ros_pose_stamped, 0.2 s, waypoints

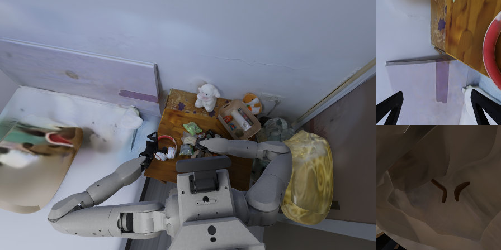R 411 -77 23, 18 -9 -98, 46 89 0, 65. L 462 243 182, 85 -30 -43, -40 13 -90, 85. Camera 38 54 1375, 38 -2 -92, -10 -100 -2
right_pose: {position: {x: 0.4112, y: -0.0766, z: 0.0234}, orientation: {x: 0.237, y: 0.966, z: -0.023, w: 0.098}}
right_gripper: {position: 0.0653}
left_pose: {position: {x: 0.4624, y: 0.2426, z: 0.1822}, orientation: {x: -0.490, y: 0.688, z: -0.439, w: 0.306}}
left_gripper: {position: 0.0846}

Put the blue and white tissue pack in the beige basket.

right_gripper: {position: 0.0584}
left_gripper: {position: 0.0858}
